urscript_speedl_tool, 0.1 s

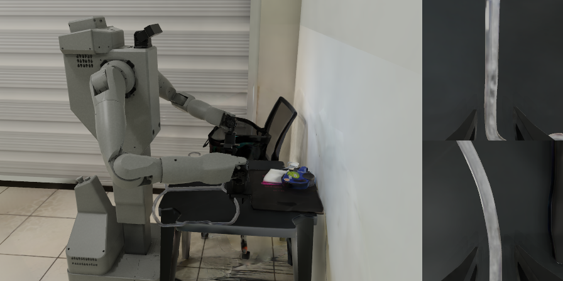R 116 797 1416, 1 93 38, 100 1 -4, 35. L 97 795 1860, -4 97 -24, -99 0 16, 35. Camera 830, 0 34 94, 100 0 0

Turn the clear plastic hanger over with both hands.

speedl(in_tool([-0.009, 0.000, 0.023, 0.00, 0.00, 0.00]), a=5) # right
rq_move(156) # right
speedl(in_tool([-0.006, 0.001, 0.023, 0.00, 0.00, 0.00]), a=5) # left
rq_move(153) # left
